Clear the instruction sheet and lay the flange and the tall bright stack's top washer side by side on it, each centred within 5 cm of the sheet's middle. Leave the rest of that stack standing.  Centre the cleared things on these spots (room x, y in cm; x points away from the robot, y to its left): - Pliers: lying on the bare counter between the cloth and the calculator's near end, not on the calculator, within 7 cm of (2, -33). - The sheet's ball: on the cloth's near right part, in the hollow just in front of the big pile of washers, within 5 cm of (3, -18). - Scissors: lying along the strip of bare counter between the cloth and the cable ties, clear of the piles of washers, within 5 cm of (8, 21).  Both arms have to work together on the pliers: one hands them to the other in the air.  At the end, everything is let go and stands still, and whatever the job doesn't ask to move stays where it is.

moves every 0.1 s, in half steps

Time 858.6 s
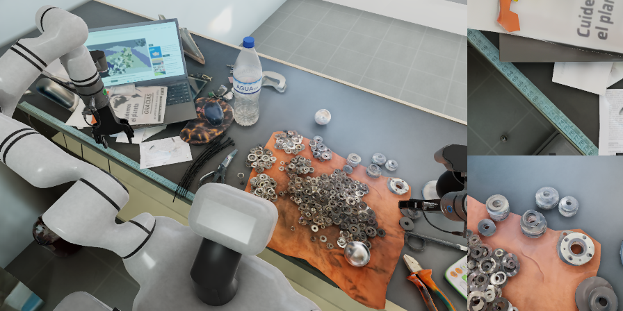C553 R610664335508589545599500483061e607613249 L419658382500600500597500524061e392589340

R499500529502506499500 L462494514500494500500
R499498524 L472494512
R498498520502502499500 L476496510
R498500515501504502500 L479496508500496500500
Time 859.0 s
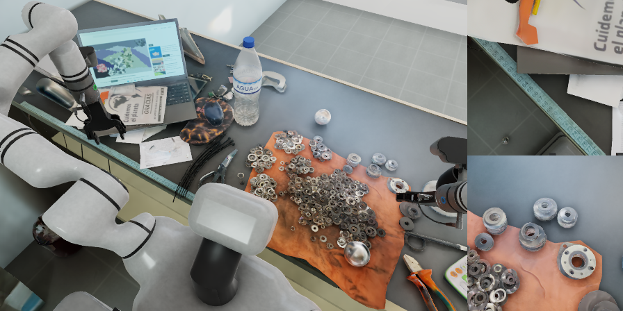C553 R610664339510588546598500480061e607613253 L414657384501600501597499526061e392588339

R498500513 L482498504
R500500512 L483498503
R499500510500502500500 L484498505e503486498
R499502510 L484498505e503486498
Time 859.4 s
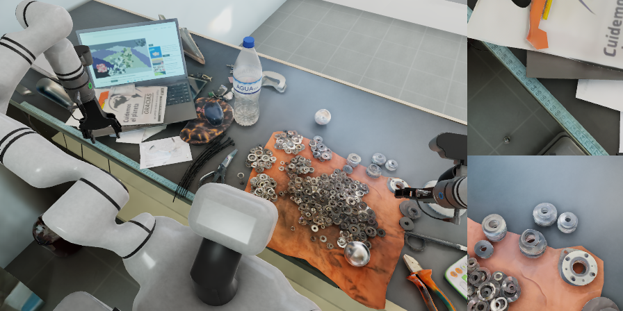C553 R610664341510588546598500479061e607613256 L411657385500600500596499527061e392587338

R499502510500502500500 L487496506
R499502506 L490498504498498501500
L494500501
hold
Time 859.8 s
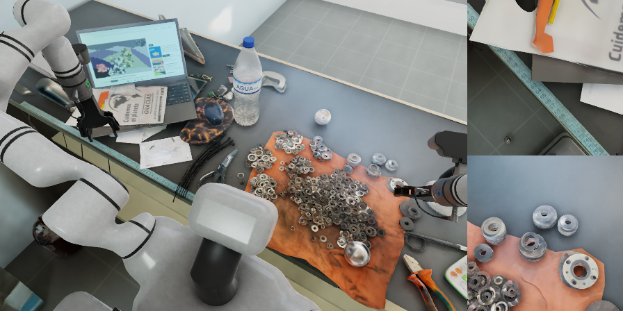C553 R610664342510588546598500478061e607614256 L410657386500600500596500527061e392586339

hold
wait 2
R507514526516500495500
R515526554531500493500
R508524535521500496500
